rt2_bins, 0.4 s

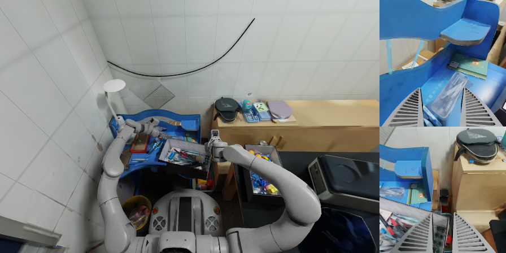R 552 -178 205, 67 0 -74, 0 -100 0, 38. L 760 139 83, 39 -63 -67, -83 -56 4, 82. Camera -73 -59 1041, 69 2 -73, 0 -100 -2

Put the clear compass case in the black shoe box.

0 128 128 128 128 128 128 170 129 125 118 126 128 124 78
